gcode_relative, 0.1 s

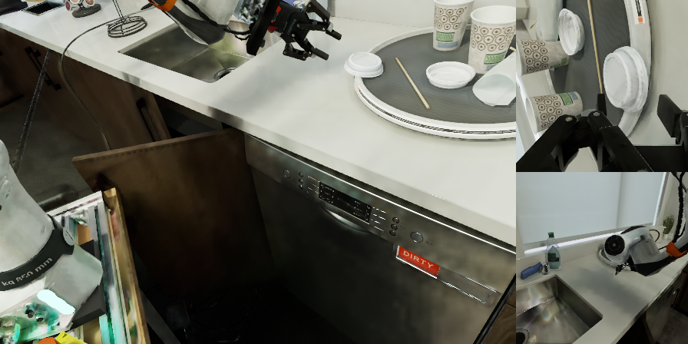R 703 184 847, 64 -53 -55, -41 36 -84, 51. Camera 274 -494 1207, 20 72 -67, 90 -41 -17

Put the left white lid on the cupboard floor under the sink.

G91 G1 X0.7 Y-0.9 Z-4.7 A-0.8 B-0.8 C0.0 S50.7
